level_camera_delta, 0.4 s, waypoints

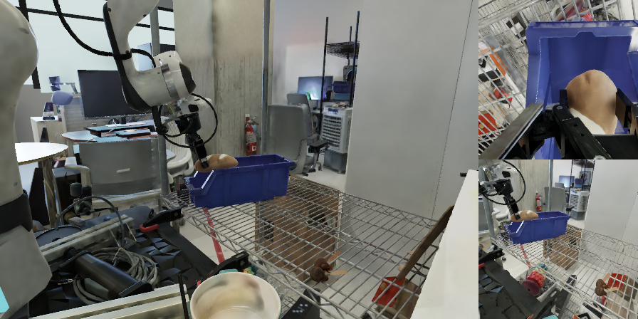R -117 247 904, 28 96 11, -34 -1 94, 49. Camera 352, 0 25 97, 100 0 0

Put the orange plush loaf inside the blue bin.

R499573504502501491461
